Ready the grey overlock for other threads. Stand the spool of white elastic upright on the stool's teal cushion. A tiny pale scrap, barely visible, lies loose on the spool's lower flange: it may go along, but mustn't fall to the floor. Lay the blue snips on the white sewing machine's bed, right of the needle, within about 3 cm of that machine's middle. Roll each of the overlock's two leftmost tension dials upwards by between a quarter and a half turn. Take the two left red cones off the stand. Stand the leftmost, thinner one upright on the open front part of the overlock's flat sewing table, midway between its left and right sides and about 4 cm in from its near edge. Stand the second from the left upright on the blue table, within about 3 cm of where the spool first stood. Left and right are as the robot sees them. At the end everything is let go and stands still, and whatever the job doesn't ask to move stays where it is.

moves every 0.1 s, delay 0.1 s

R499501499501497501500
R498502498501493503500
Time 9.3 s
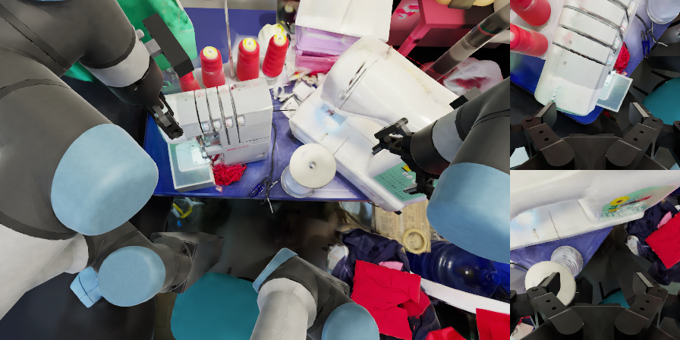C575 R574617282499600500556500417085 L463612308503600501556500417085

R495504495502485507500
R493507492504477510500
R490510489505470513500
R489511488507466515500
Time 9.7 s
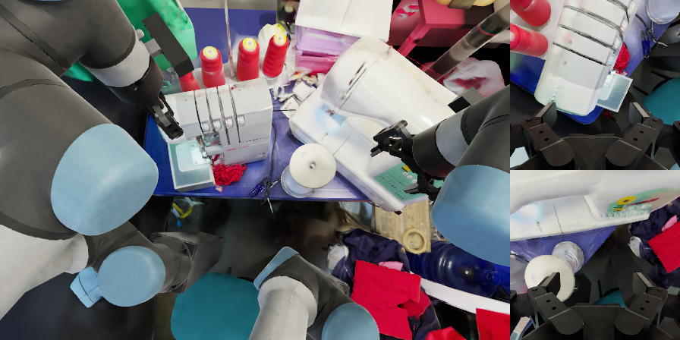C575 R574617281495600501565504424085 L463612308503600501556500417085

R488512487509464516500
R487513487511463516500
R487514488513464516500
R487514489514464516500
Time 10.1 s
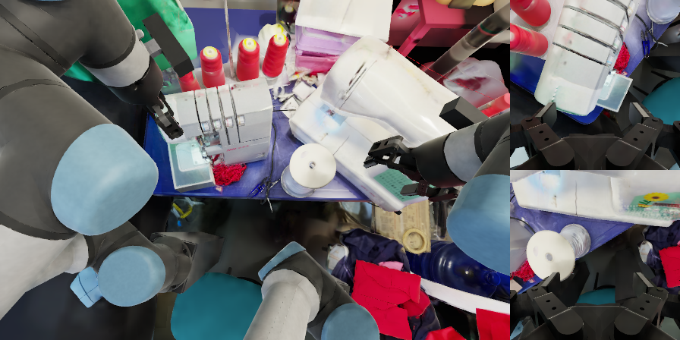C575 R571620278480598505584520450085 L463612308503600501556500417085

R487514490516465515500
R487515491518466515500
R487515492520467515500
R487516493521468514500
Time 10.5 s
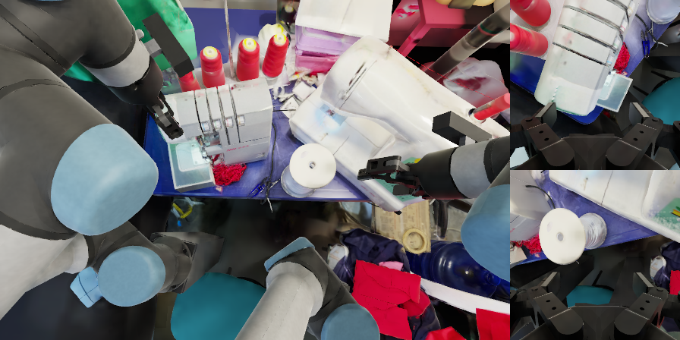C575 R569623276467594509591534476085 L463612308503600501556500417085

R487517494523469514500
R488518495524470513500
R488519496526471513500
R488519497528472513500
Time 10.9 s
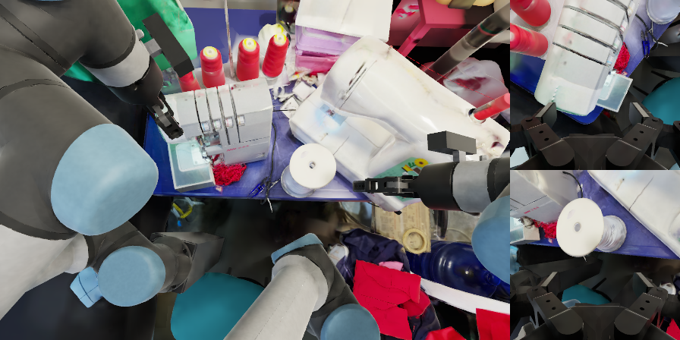C575 R566627275452586516588547512085 L463612308503600501556500417085

R489521499530474513500
R489522501531475513500
R490524503533477513500
R490525504534479513500
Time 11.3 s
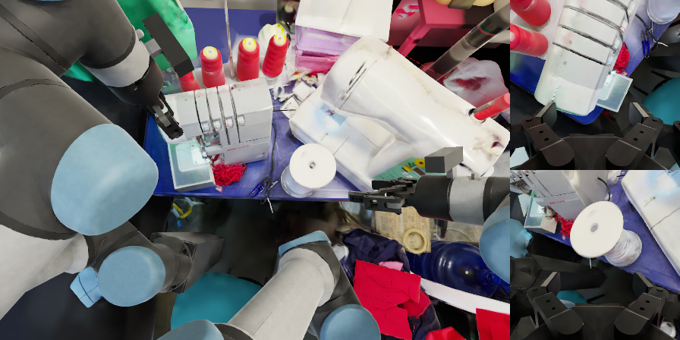C575 R563631275440577523578549539085 L463612308503600501556500417085

R491527506535481513500
R491529507537483513500
R491531510538486513500
R491533512540489513500
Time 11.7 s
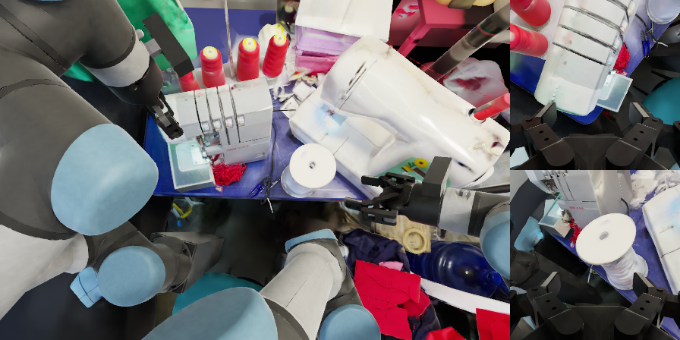C575 R562637276428562532564541565085 L463612308503600501556500417085

R491536514541493513500
R491539516542496513500
R490540517541500513500
R490541518540502513500
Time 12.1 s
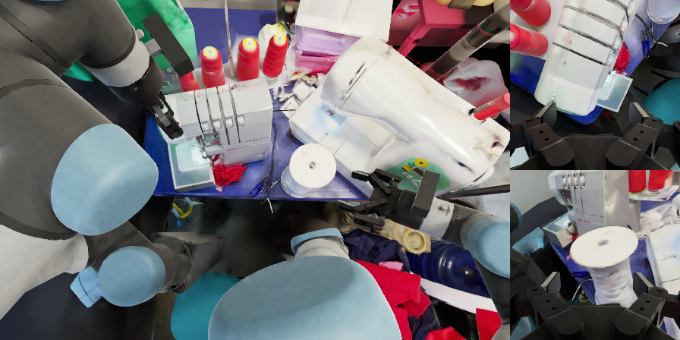C575 R560645280420541543555522581085 L463612308503600501556500417085

R490535515532504511500
R491528512526504509500
R493519508517503506500
R495511504510502504500
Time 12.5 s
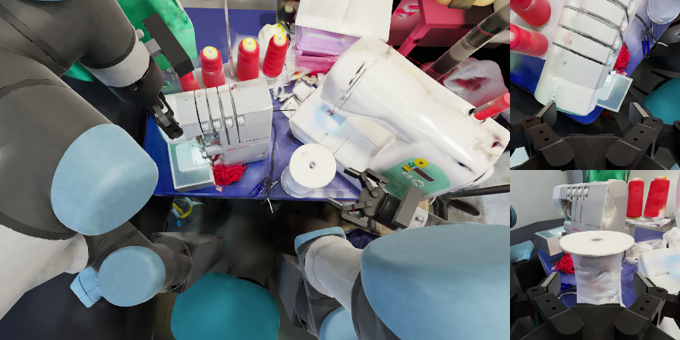C575 R558654284418518554555502583085 L463612308503600501556500417085

R496506502505501502500
R497503501
R497502500
R498501500
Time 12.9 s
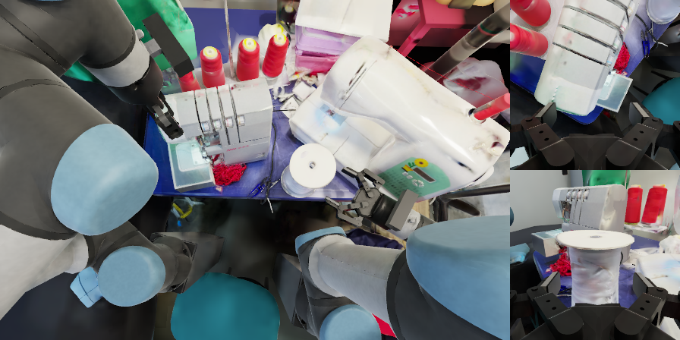C575 R558656284418515555556499583085 L463612308503600501556500417085

R498500500
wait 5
R496501502
R493502504
R483504511
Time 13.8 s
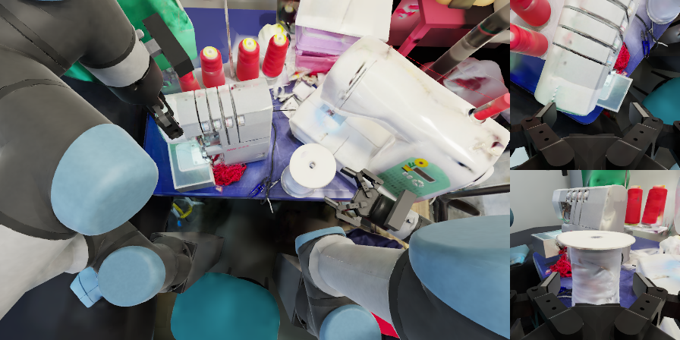C575 R557656284418514555556500583085 L463612308503600501556500417085

R475505516
R468506521
R464506524
R467506522
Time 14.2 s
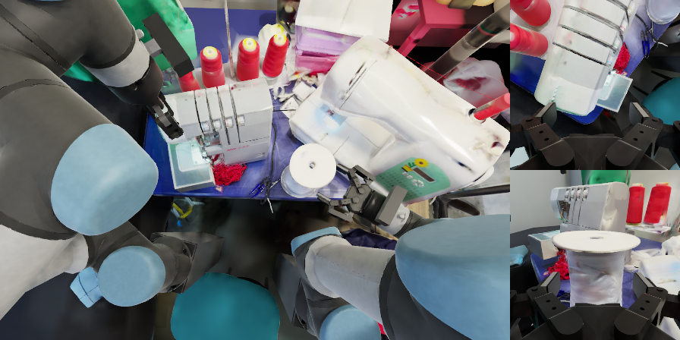C575 R552657288418514556556500583085 L463612308503600501556500417085

R470505520
R474504517
R477503515
R482503512
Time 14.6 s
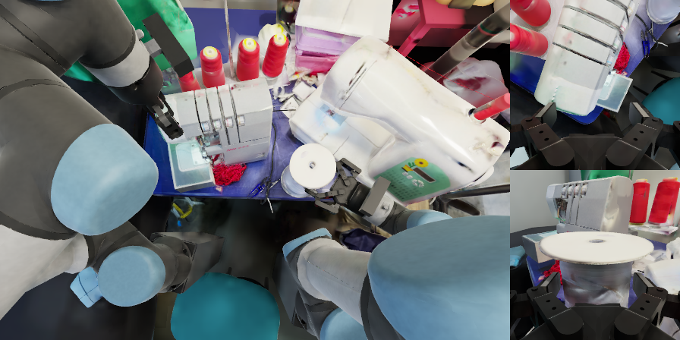C575 R544658293418514556556500583085 L463612308503600501556500417085

R486502509
R490502506
R494501504
R496501502
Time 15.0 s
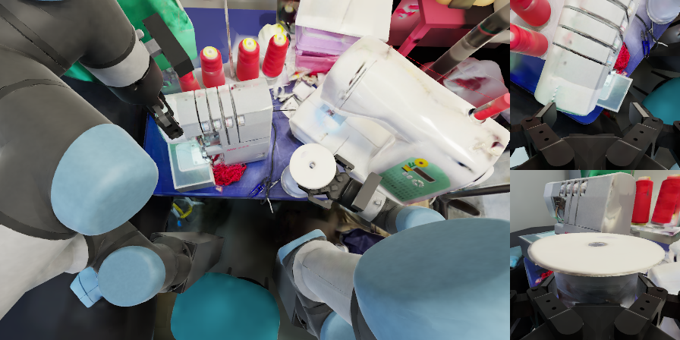C575 R541659295418514556556500583085 L463612308503600501556500417085

R498500501
hold
hold
hold
R500500500500500500460
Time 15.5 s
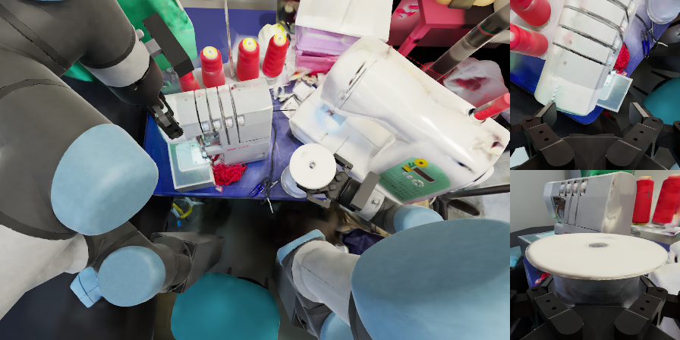C575 R540659295418514555556500583085 L463612308503600501556500417085

R500500500500500500460
R500500500500500500460
hold
R500500500500500500460
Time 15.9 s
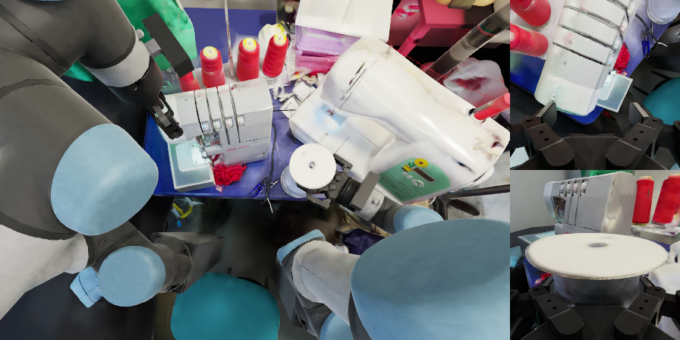C575 R540659295418514555556500583082 L463612308503600501556500417085

R500500500500500500460
R500500500500500500460
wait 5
R500498500
R503499499
R506500499
R511495497
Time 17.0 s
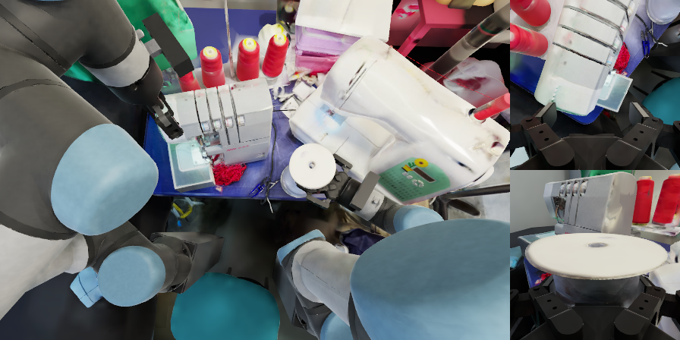C575 R540659295418514555556500583082 L463612308503600501556500417085

R516489497
R514479497
R511470498
R508470499
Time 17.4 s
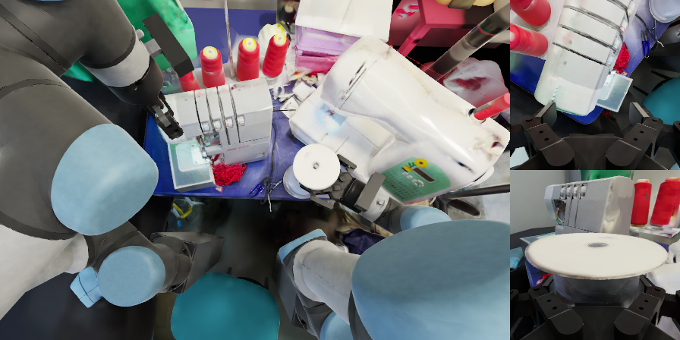C575 R542656294418514555556501583082 L463612308503600501556500417085

R505473500
R504480500
R503487501
R503493501
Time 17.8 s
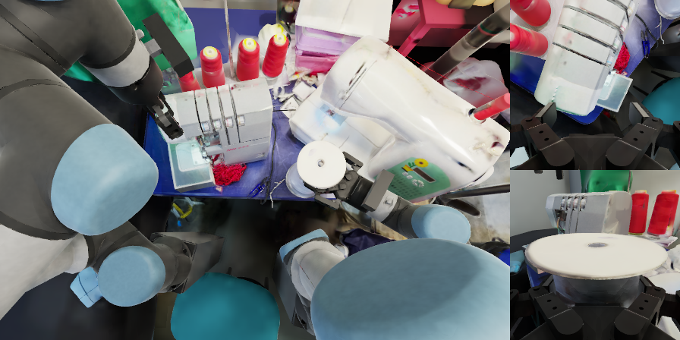C575 R543650294418514555556501583082 L463612308503600501556500417085

R503496501
R503498501
R502498501
R502499501
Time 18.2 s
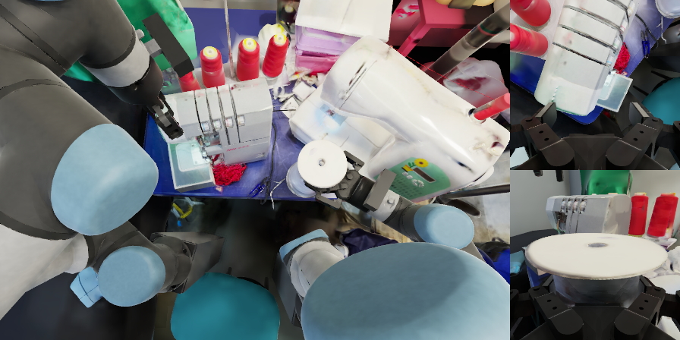C575 R543649294418514555556501583082 L463612308503600501556500417085

R502499500
hold
hold
hold
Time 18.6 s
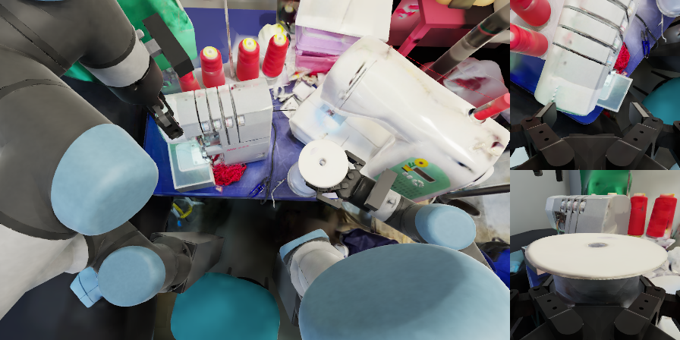C575 R544649294418514555556500583082 L463612308503600501556500417085

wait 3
R494498498500498500490
R489497496500496500490
R475492489500490500490
R463487483500484500490
R446482472500475500490
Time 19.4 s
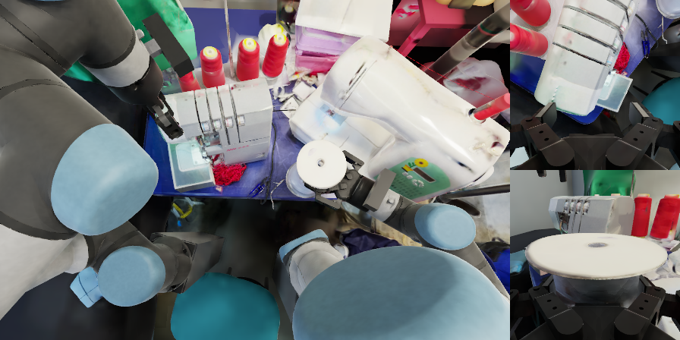C575 R541648293415514552552500585082 L463612308503600501556500417085

R432478464500468500490
R425479456500462500490
R422480450500458500490
R425486445500456500490
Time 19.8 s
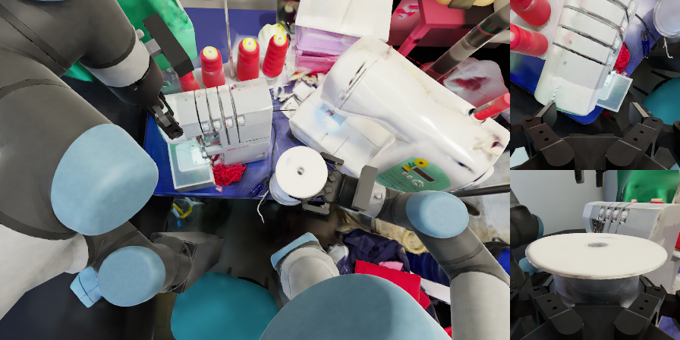C575 R525643284405514527527500596082 L463612308503600501556500417085

R429491442500454500490
R436498440500454500490
R441503438500453500490
R448509437500453500490
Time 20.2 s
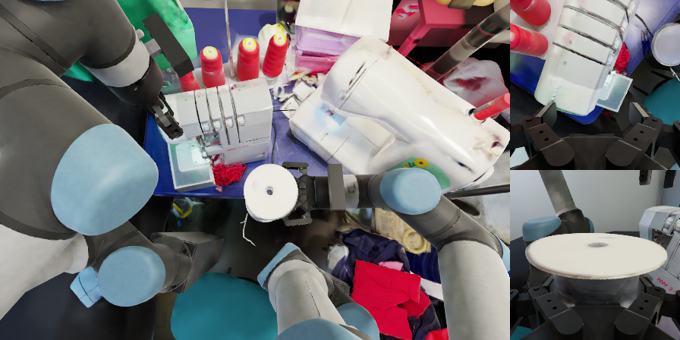C575 R508641270402514490490500599082 L463612308503600501556500417085

R452514435500453500490
R457520433499453500490
R461525431499453500490
R465532427499453500490
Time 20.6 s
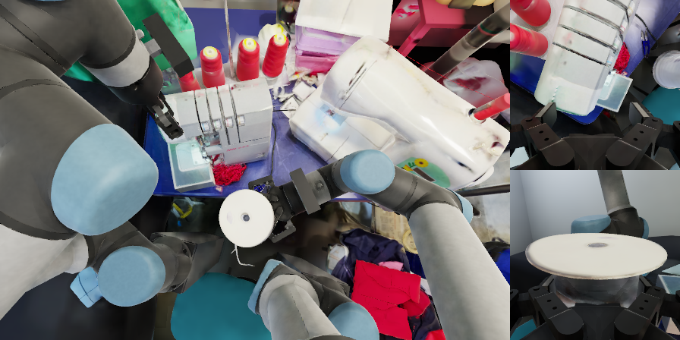C575 R496644254413514453452500588082 L463612308503600501556500417085

R468537425500453500490
R472543420500454500490
R475549416500454500490
R479554413500456500490
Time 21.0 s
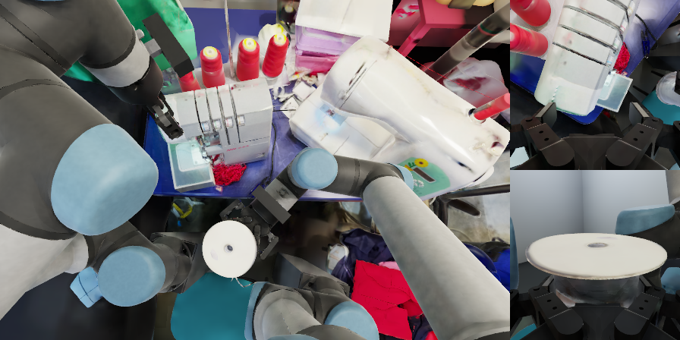C575 R489652239434515426426500567082 L463612308503600501556500417085

R482558411499458500490
R486561409499462500490
R489563409499466500490
R493566410499470500490
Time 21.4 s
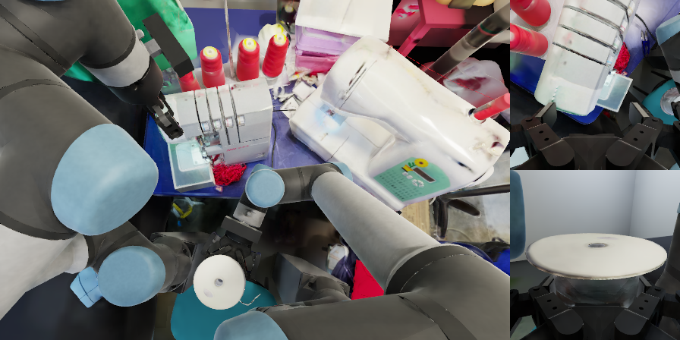C575 R484667216467515407406500534082 L463612308503600501556500417085

R496568411499473500490
R500572413499477500490
R502574415499481500490
R505578420499485500490
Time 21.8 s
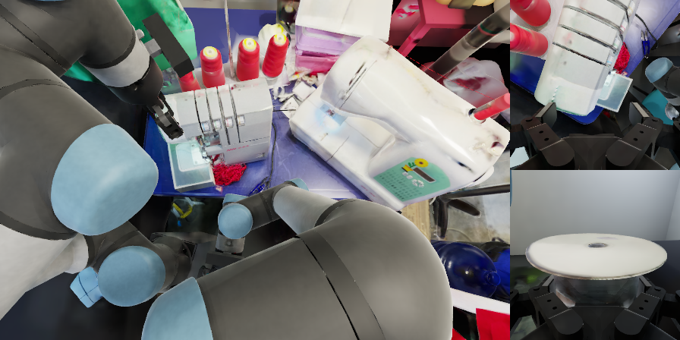C575 R483684195488515402401499512082 L463612308503600501556500417085

R507581424499488499490
R509584428499492499490
R511586430499495499490
R512586437498498499490
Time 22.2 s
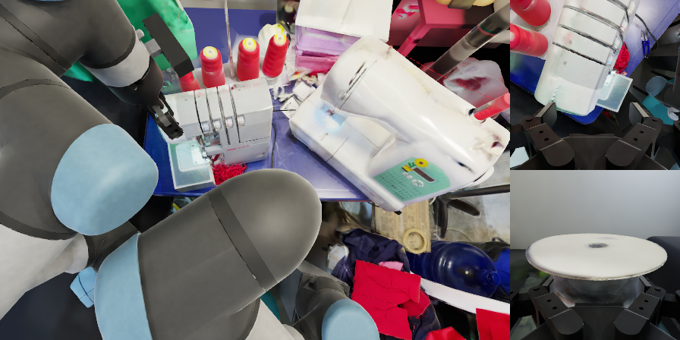C575 R484704178497515401400499503082 L463612308503600501556500417085

R512585442498500499490
R510576457496501499490
R508568471495501499490
R506551482496501499490
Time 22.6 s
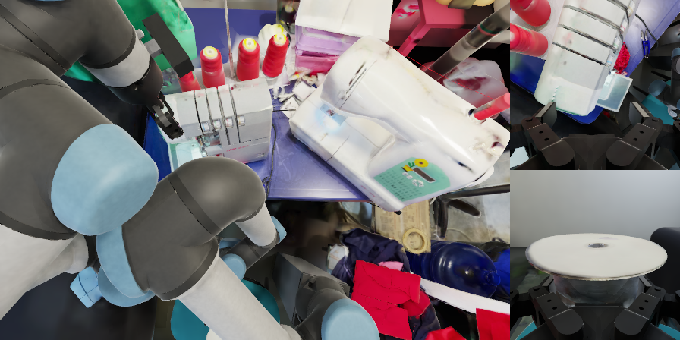C575 R486722167497513401400499503082 L463612308503600501556500417085

R504538489497501499490
R503525493
R502516495
R501509497
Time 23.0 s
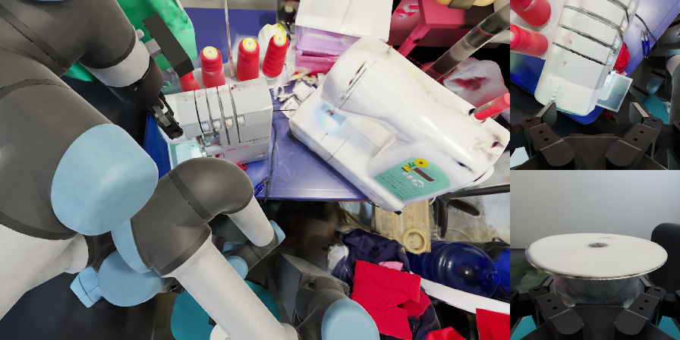C575 R486732164496511401400500504082 L463612308503600501556500417085

R501505497
R501503498
R501502498
R501501498
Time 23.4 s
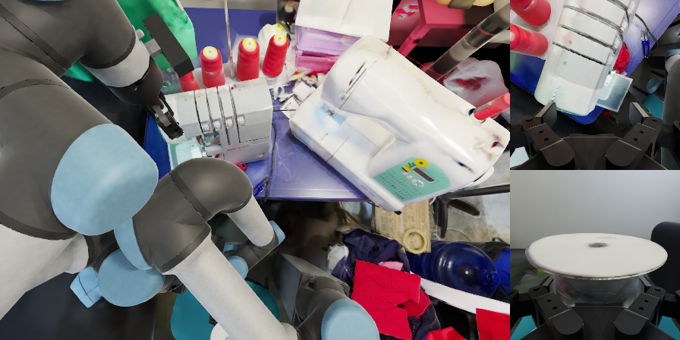C575 R486734164496511401400500504082 L463612308503600501556500417085

R501501498
R501500498
hold
hold
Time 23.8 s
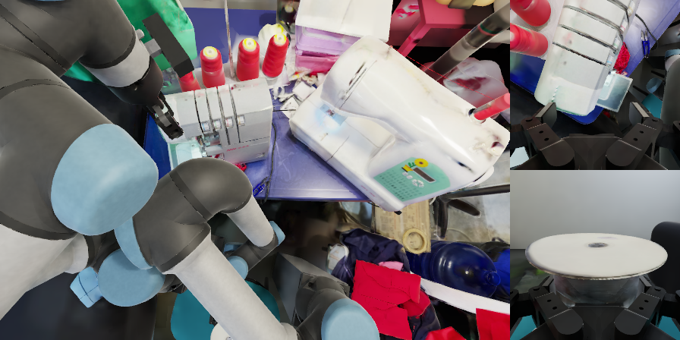C575 R487734164496510401400500504082 L463612308503600501556500417085

hold
R501500500500499500514
hold
hold
hold
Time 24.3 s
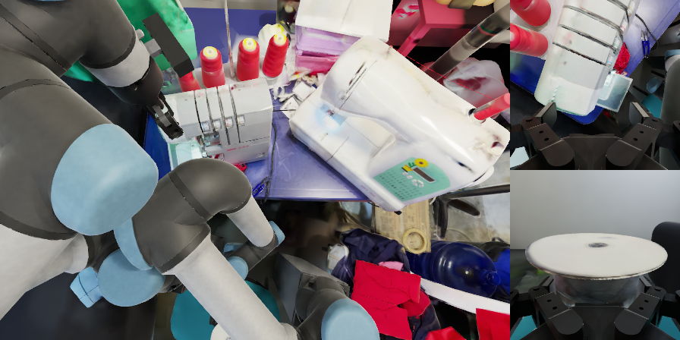C575 R487734164496510401400500504082 L463612308503600501556500417085

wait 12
R499499503
R500499505
R500498513
R501498519
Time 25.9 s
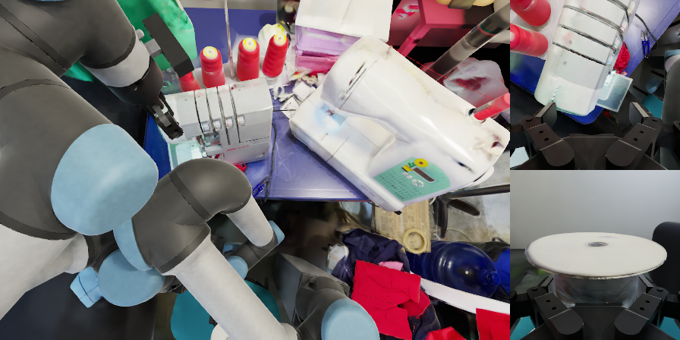C575 R487734164497510401400500503085 L463612308503600501556500417085

R502497535508500500500
R502496550516500500500
R503494562527500499500
R504491570535500498500
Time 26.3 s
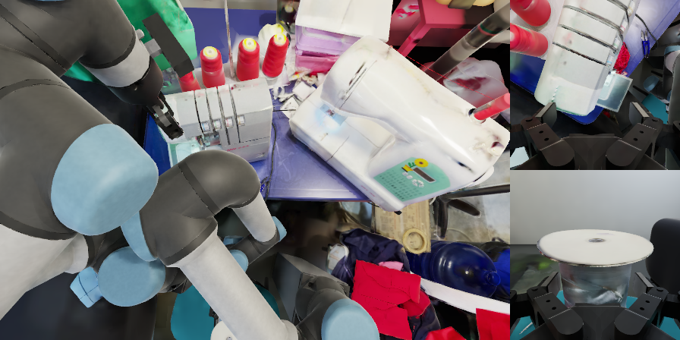C575 R487733174497518402400499503085 L463612308503600501556500417085

R506481568540496497500
R507471564542492497500
R508461560543488495500
R509455557543487494500
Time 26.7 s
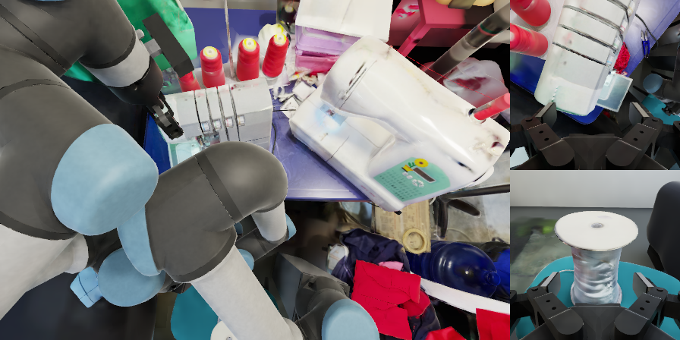C575 R487730188500546411400500500085 L463612308503600501556500417085

R511452557544488491500
R512452558544490490500
R514453562545495488500
R515454565545498487500
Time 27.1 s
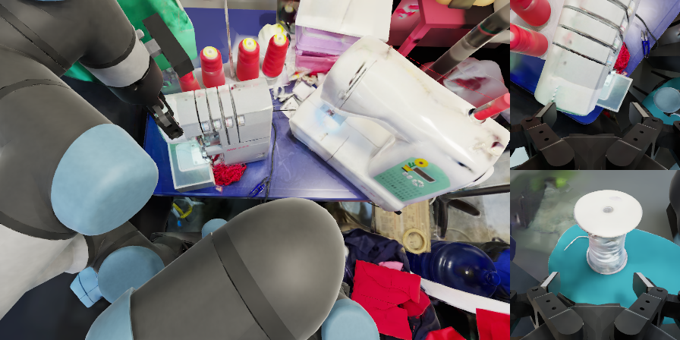C575 R490718205513577438401509490085 L463612308503600501556500417085

R517455568545503487500
R518456570544506487500
R519457572544510487500
R520457573543513487500
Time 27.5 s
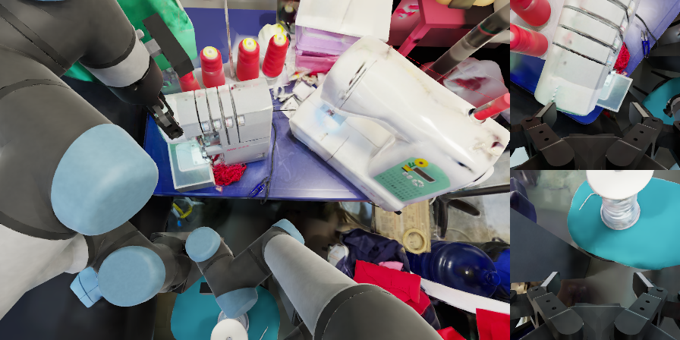C575 R493707222521593470402522498085 L463612308503600501556500417085

R519457574543516487500
R519457574542518488500
R518456574542519489500
R516455574541520490500
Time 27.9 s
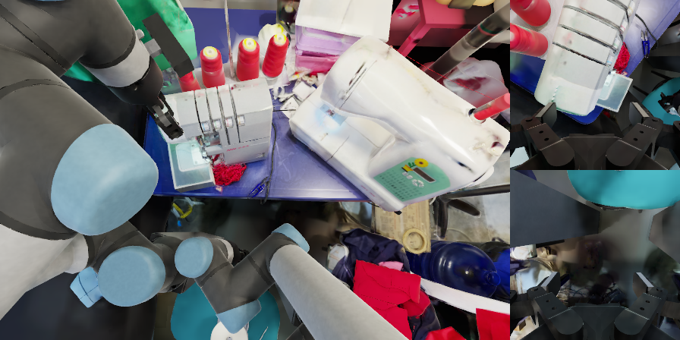C575 R498697240530596501406529520085 L463612308503600501556500417085

R515455573541521491500
R513454572541521492500
R512454570542522492500
R511454568542522493500
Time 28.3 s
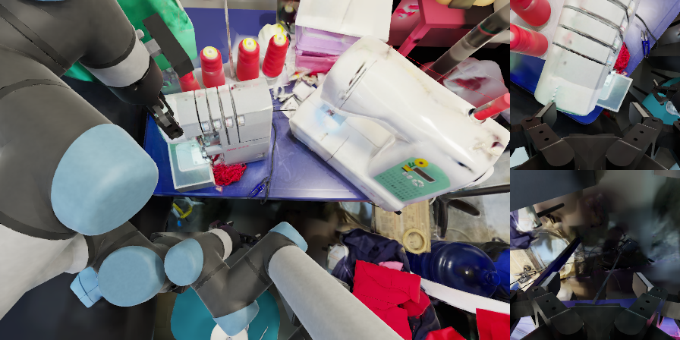C575 R501686258539588527414524545085 L463612308503600501556500417085

R510456563541521493500
R509458559540520494500
R506466548533516495500
R504473537527512496500
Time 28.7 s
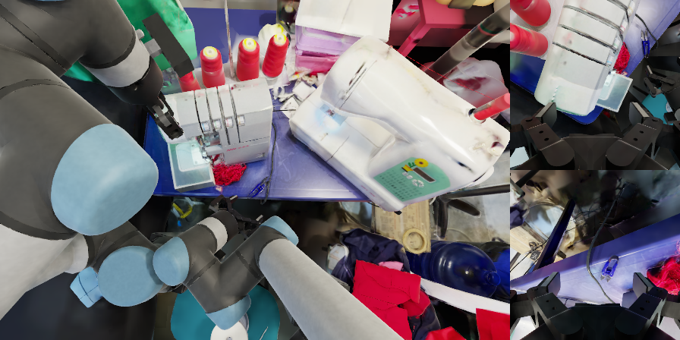C575 R503677271548575545424511564085 L463612308503600501556500417085

R503483524518508497500
R501490514511505498500
R501496507506502499500
R500499503
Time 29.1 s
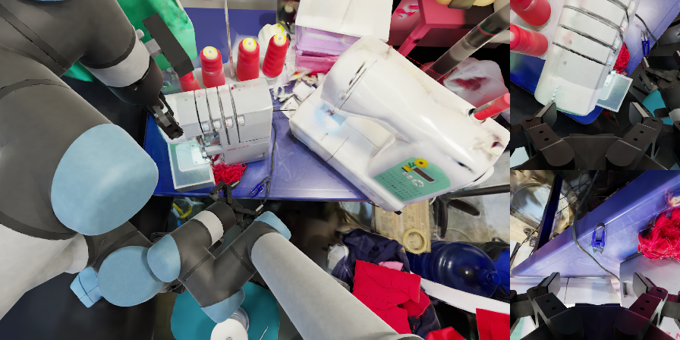C575 R504671279554565553429501571085 L463612308503600501556500417085

hold
hold
R500502500
R500502499
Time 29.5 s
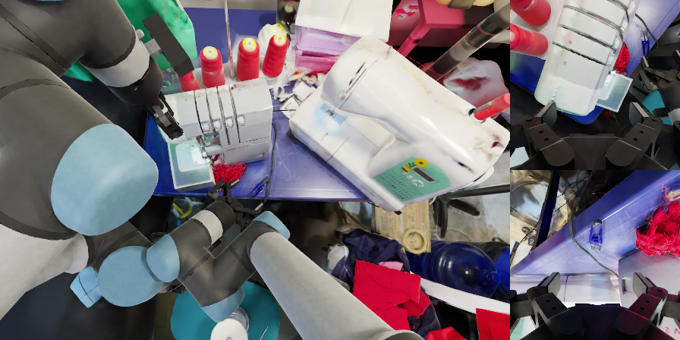C575 R504671279554564554430500571085 L463612308503600501556500417085

hold
hold
hold
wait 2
R501504501499500500460
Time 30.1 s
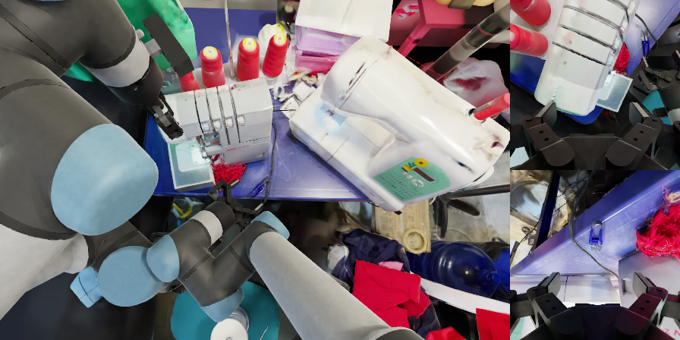C575 R504671279554564554430500571085 L463612308503600501556500417085

R502508503499500500460
R503515504500500500460
R504520505
R506525506500501500460
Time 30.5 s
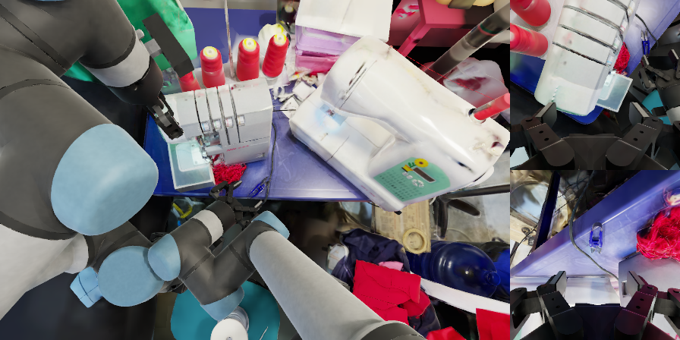C575 R504673280554564554430500571064 L463612308503600501556500417085

R507528507500501500475
R508530507500501500487
R508532507500500500487
R508530507
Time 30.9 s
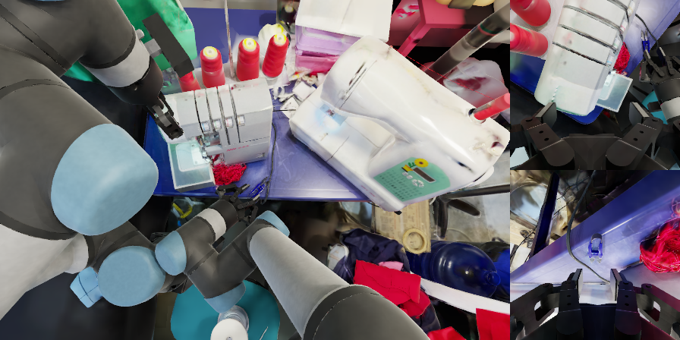C575 R505680281555564554430500571031 L463612308503600501556500417085

R507528506
R506522505
R505517504
R504512503
